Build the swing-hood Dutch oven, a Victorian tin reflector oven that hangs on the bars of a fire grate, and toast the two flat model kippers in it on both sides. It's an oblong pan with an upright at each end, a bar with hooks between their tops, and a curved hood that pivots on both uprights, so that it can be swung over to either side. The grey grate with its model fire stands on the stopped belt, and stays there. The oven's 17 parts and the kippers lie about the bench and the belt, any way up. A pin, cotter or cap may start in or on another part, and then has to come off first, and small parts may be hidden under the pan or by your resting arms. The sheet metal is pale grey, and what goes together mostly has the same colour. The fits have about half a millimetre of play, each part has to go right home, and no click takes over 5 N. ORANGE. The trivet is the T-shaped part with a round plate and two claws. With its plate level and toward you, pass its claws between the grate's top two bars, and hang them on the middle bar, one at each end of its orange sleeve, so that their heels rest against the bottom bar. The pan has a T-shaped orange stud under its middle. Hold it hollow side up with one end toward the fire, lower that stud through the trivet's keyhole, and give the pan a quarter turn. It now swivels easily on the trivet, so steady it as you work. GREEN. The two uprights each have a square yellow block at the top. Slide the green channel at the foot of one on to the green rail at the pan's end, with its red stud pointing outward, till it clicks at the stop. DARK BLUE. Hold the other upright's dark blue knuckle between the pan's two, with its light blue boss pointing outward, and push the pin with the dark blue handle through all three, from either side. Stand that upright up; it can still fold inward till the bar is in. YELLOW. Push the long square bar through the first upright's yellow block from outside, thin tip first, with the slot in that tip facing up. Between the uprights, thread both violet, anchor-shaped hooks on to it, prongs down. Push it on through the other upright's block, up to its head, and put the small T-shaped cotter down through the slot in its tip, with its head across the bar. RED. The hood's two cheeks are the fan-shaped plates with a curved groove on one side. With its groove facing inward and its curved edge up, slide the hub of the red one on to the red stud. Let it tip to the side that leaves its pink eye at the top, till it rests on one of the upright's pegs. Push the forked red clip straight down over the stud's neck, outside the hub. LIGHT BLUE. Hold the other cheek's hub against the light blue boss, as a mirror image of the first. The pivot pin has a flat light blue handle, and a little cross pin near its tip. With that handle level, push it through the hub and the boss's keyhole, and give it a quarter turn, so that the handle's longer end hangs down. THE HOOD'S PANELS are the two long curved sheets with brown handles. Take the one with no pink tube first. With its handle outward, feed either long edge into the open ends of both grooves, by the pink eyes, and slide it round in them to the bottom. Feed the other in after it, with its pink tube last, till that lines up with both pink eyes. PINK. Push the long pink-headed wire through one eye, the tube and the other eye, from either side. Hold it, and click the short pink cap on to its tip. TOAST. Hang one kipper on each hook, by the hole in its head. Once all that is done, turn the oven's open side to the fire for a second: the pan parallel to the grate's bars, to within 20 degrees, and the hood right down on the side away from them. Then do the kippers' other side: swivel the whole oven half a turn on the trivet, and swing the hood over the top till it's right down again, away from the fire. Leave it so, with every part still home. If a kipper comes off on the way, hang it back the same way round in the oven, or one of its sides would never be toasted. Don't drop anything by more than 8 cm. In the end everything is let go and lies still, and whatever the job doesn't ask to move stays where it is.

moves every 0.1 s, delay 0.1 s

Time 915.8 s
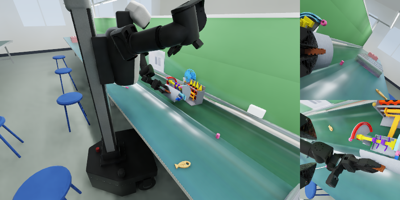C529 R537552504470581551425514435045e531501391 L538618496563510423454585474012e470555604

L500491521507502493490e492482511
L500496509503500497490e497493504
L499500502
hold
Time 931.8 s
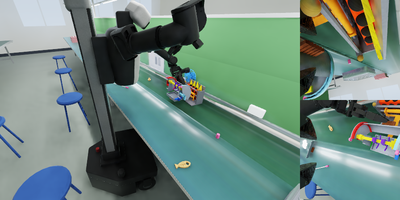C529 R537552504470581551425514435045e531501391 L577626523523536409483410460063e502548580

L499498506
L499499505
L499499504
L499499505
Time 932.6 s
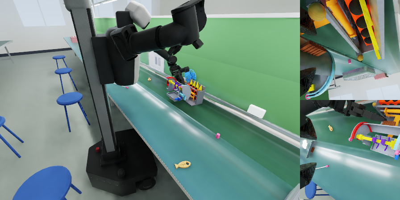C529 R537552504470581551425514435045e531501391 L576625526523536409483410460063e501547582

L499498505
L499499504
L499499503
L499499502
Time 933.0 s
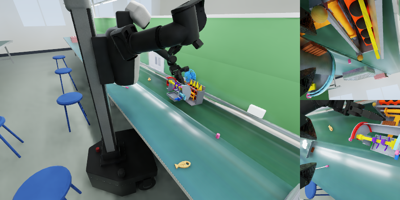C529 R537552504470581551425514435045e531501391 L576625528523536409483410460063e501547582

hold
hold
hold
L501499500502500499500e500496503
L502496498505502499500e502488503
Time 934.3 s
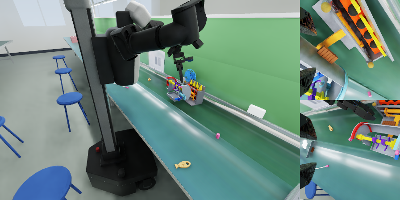C529 R537552504470581551425514435045e531501391 L572617538511580441474445421063e503514585

L475480557527501501500e484446498
L474479555524499501500e482453497
L477480549520498501500e483461497
L480484538515498501500e485472498
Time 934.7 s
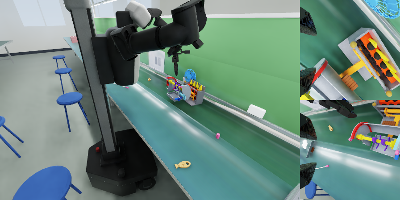C529 R537552504470581551425514435045e531501391 L563610560511596474475477406063e497494584

L488490523509499500500e491483498
L494496508503500500500e496493499
L498499502
hold
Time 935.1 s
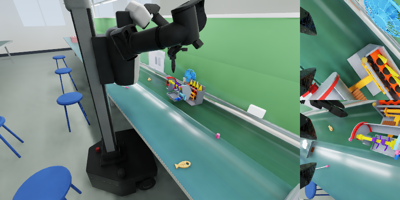C529 R537552504470581551425514435045e531501391 L558606568511598485476488404063e494487584

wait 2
L496504511501498501500e499502502
L483515543505493503500e495507511
L461531585509486507500e488514524
L429544617512479512500e481522534
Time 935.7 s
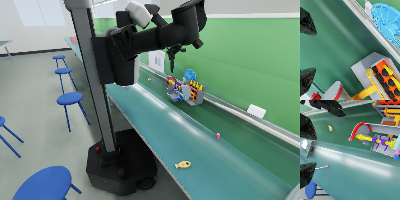C529 R537552504470581551425514435045e531501391 L554610580509599490482492402063e492489587

L394551633515476517500e473527540
L426532581509485511500e482518525
L406531576509485514500e478519524
L363533592513481519500e468525530
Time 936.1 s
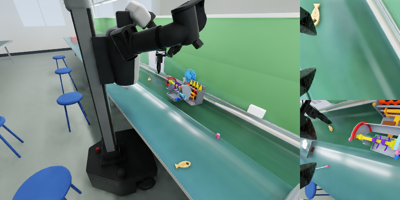C529 R537552504470581551425514435045e531501391 L522626622491599508508508401063e483497599

L386526567509485516500e475520523
L382517548507487517500e474520519
L360511551510486521500e468523520
L386508533506489517500e475518515
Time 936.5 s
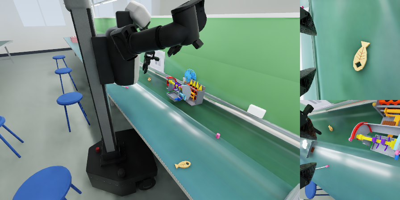C529 R537552504470581551425514435045e531501391 L473635651465592518524527407063e473504608

L405502517504492514500e479514511
L409497517505493514500e478513509
L415496509503493513500e480513508
L466498502501497505500e492505503
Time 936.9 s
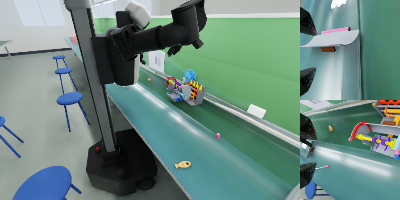C529 R537552504470581551425514435045e531501391 L431635660443580519527540412063e464511613

L496500502
hold
hold
hold
L500501501500500500460
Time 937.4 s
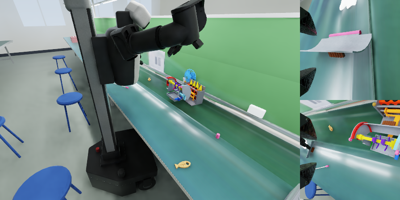C529 R537552504470581551425514435045e531501391 L426635660441579518528541413063e462512614

L500501501500500500460
L497505501500500500463
L494509501500500500481
L490511502500500500492
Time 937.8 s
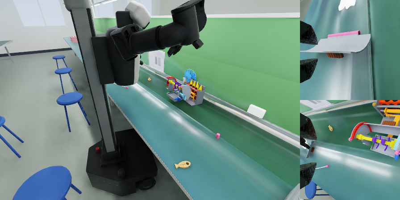C529 R537552504470581551425514435045e531501391 L426636661441579519527541413024e462513614

L490511502
L494507501
L495506501
L495508502
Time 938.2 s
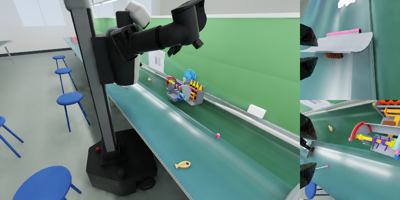C529 R537552504470581551425514435045e531501391 L423640662441579519527541413019e461516615

L494507501
L496504500
L499502500499499500482
L499501500499499500482
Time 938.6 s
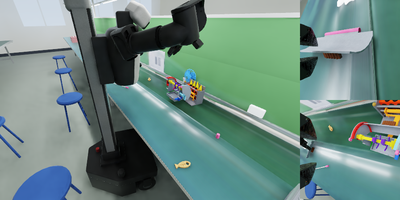C529 R537552504470581551425514435045e531501391 L421642662441579518528541413016e460518615

L499500501500500500488
hold
hold
hold
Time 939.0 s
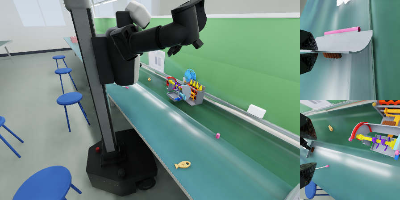C529 R537552504470581551425514435045e531501391 L421642662441579518528541413003e460518615

L499494500
L499488500
L500484500
L501488501
L501488501
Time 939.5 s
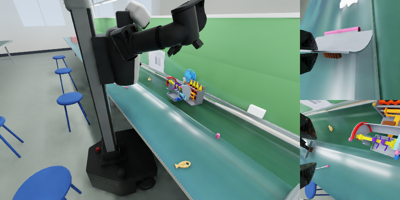C529 R537552504470581551425514435045e531501391 L421638662441579518528540413003e460514615

L500486500
L501484501
L501488501
L500494501
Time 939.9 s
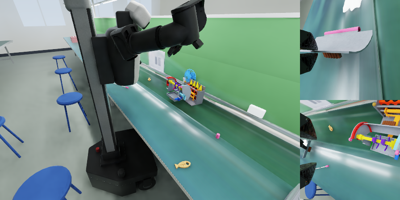C529 R537552504470581551425514435045e531501391 L421633662441579518528541413003e459510614

hold
hold
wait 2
L515500494499501498498e502495499
L553500478495502491498e508486495
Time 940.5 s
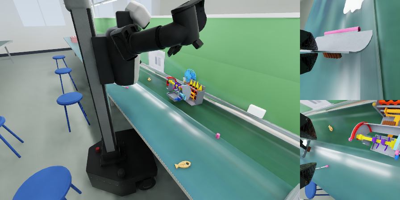C529 R537552504470581551425514435045e531501391 L422632662442579518528540413003e460508614

L603495455489505483498e514472489
L642479432484510478498e518458482
L595481454489508485498e511472487
L597464441488511485498e508464482
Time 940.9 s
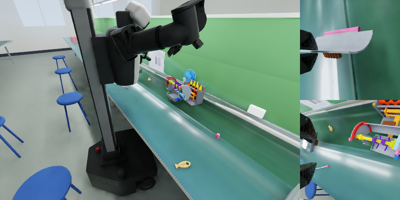C529 R537552504470581551425514435045e531501391 L460628642461592508528520406003e464497609

L611436403483517483498e505448471
L590449430489515485498e503459477
L563439427492518488498e496458472
L546419398489524491498e489447460
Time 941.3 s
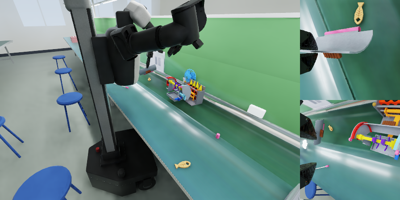C529 R537552504470581551425514435045e531501391 L494608613479598496511498401003e466481600

L539438427493518492498e492461469
L512446440498518496498e487466468
L489441428499521499498e479461459
L484440429501523499498e473460453
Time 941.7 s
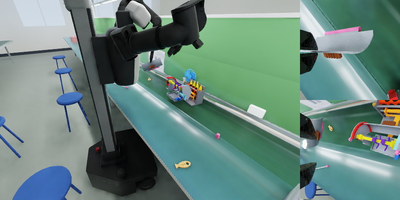C529 R537552504470581551425514435045e531501391 L503582580484598491483488402003e461466587

L475461456503517501498e477473463
L482479476503510501498e485485477
L492492491502504501498e494494491
L499498498
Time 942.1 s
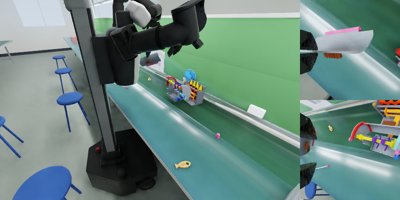C529 R537552504470581551425514435045e531501391 L496568564481598497464490407003e453455574

hold
hold
hold
L509509481495506499498e510504504
L520526437482519499498e532514513
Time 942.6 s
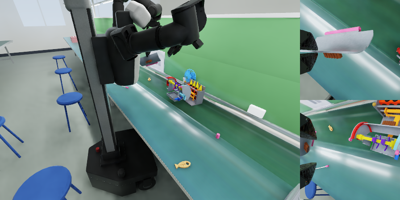C529 R537552504470581551425514435045e531501391 L496568563481598497462490408003e455456574

L518532399470527500498e548524519
L505522409473523501498e540523516
L498509456487511501498e519512508
L498502489497503501498
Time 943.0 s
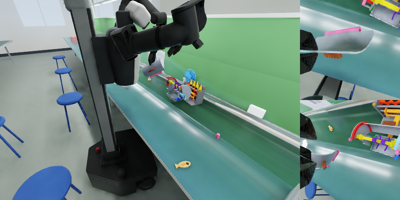C529 R537552504470581551425514435045e531501391 L502578532478593472439464430003e468462579

hold
hold
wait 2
R499501501500501501500e500501500
R497504502501503505500e500505498
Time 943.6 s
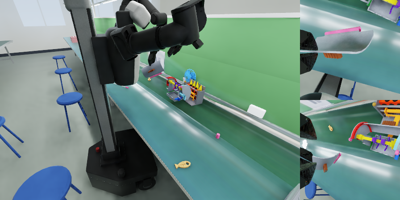C529 R537552504470581551425514435045e531502391 L501578530477593471438463431003e469463579

R494508503503507511500e500511496
R493512503504511517500e500517492
R492515502503514521500e499521491
R492518502502517524500e498524489
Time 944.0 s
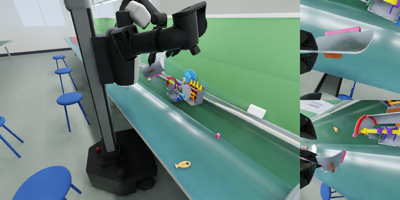C529 R534555506463572558417502445045e531506389 L501578530477593471438463431003e469463579

R492521500502519526500e496526487
R492524497500520528500e493527486
R492526494497521530500e492527486
R490526492496521530500e490526486
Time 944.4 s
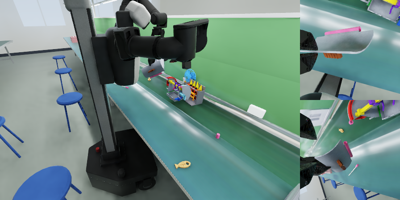C529 R530563506456555571410468469045e529516384 L501578530477593471438463431003e469463579

R489527489494520529500e487524485
R487527487492518528500e487522486
R486525486492516527500e487519487
R485522486492514524500e486516488
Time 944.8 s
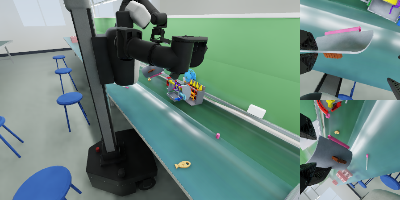C529 R525573502456544579427432497045e525525378 L501578530477593471438463431003e469463579

R486519486492511521500e487512489
R487514488494508517500e490509492
R491511491495506513500e492506493
R495507494497504508500e495504496
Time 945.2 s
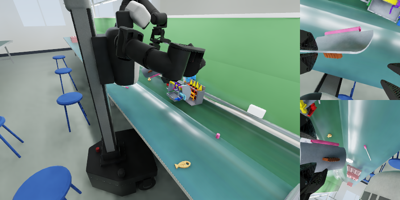C529 R519580497456539581449415514045e520530375 L501578530477593471438463431003e469463579

R499503497499502503500e497502498
R500501498
hold
hold
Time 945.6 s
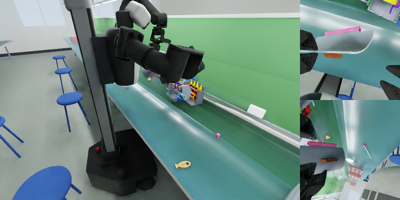C529 R518581496457539581454413516045e520531375 L501578530477593471438463431003e469463579

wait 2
R493502515e507504507
R477505546501499499500e521514522
R459505565501498500500e530522535
R458503551500498502500e523519531
R476501521e510509515
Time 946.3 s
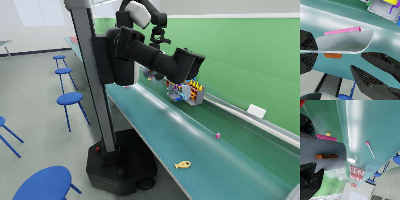C529 R510582515458539582453414516045e526536382 L501578530477593471438463431003e469463579

R493501504
hold
hold
hold
R498502503500500500480
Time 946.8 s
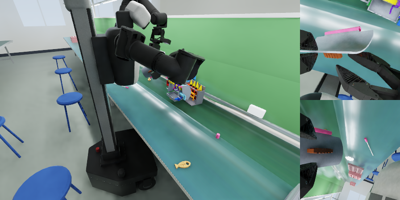C529 R506583518456538581453413516045e529538385 L501578530477593471438463431003e469463579

R497503506500500500480
R496504506500500500485
R496503505500500500494
R496503504
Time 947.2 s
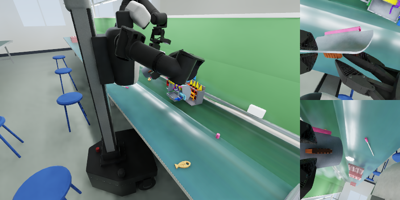C529 R505584520457538582453413516026e529539387 L501578530477593471438463431003e469463579

R497502504
R498502504
R498502504
R498503504
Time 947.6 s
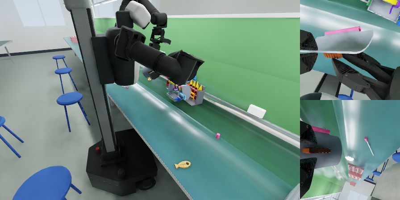C529 R504584521456538581453413516025e530540388 L501578530477593471438463431003e469463579

R498503503
R499502502
R500502503
R499502503
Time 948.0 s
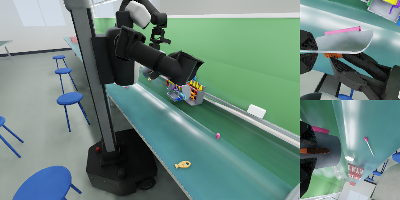C529 R503585522456538581453413516025e530541389 L501578530477593471438463431003e469463579

R499502503
R499502503
R499502504
R499503504
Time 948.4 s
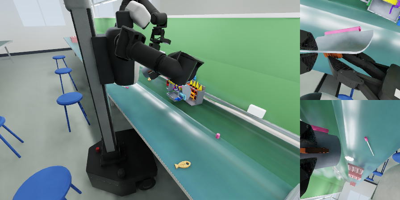C529 R502585524456538581453413516025e531541390 L501578530477593471438463431003e469463579

R499503504
R500502502
hold
hold
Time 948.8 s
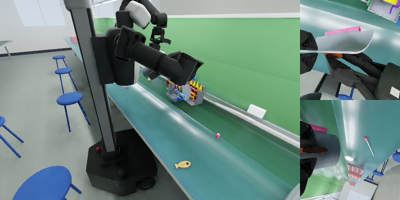C529 R502586525456538581453413516025e531542391 L501578530477593471438463431003e469463579

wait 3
R501501500500500500474
R501500500500500500474
R500500500500500500483
R500499500500500500488
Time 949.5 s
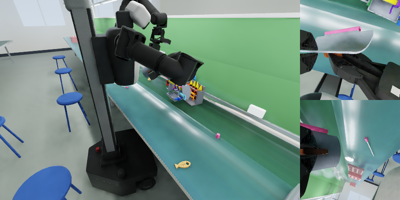C529 R502586525457539581453413516012e531542391 L501578530477593471438463431003e469463579

R500499500500500500488
R499499500500500500488
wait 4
L500500500500500500514
L500500500500500500508
L500500500500500500506
hold
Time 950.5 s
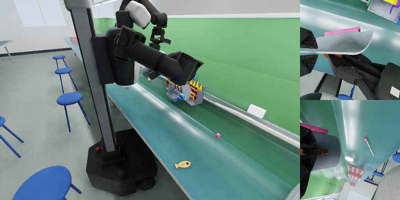C529 R502586525457539581453413516012e531542391 L501578530477593471438463431010e469463579

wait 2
L501494502
L503489504
L505486504
L504486504
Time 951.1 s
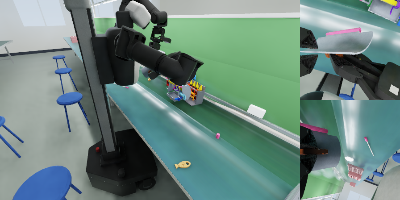C529 R502586525457539581453413516012e531542391 L502575531476593471438462431010e468462579

L504486504
L505486504
L504492502
L502497500
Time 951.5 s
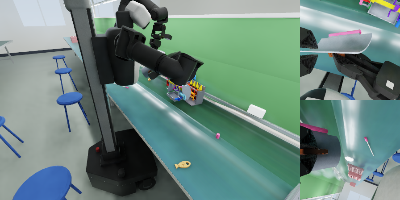C529 R502586525457539581453413516012e531542391 L503570533476593471438463431010e466461579

hold
hold
L503510514502496500500e501504505
L508534545508489500500e507513515
L505554570512485501500e511521523
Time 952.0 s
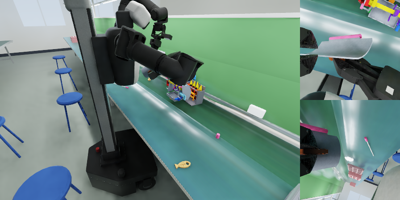C529 R502586525457539581453413516012e531542391 L505573538479594473440466428010e466462581

L496547561510487503500e509519520
L493523528504493503500e505510509
L498506506
hold
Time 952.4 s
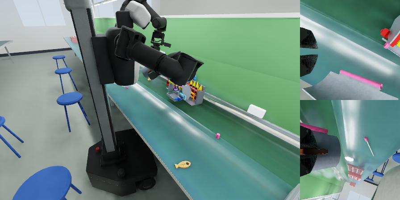C529 R502586525457539581453413516012e531542390 L505587556480596481451473417010e469468586

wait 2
R505502500500504506490e497503497
R518508500501514521490e488511489
R539524494501526536490e477520480
R559549481499536543490e469523474
